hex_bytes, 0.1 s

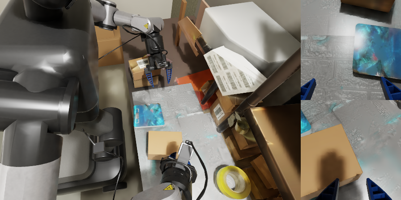R 118 629 119, 26 76 59, 92 -2 -39, 33. L 53 624 490, 17 78 -60, -97 1 -26, 79. Camera 807, 0 85 52, 100 0 0

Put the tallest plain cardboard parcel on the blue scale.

7A57E37FA8477D67A3C518748188AB7B98168433B8
